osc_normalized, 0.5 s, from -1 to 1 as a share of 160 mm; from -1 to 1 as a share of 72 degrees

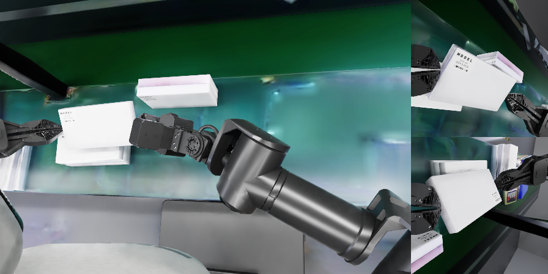R 339 127 149, 33 83 -45, 94 -26 22, 0. L 326 348 147, 33 -69 -64, -92 -39 -6, 0. Camera 152 -199 771, 23 24 -94, 5 -97 -23

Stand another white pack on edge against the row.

[0.269, -0.783, -0.046, -0.246, -0.568, 0.230, 1.00, 0.314, -0.787, -0.032, 0.230, -0.555, -0.494, 1.00]
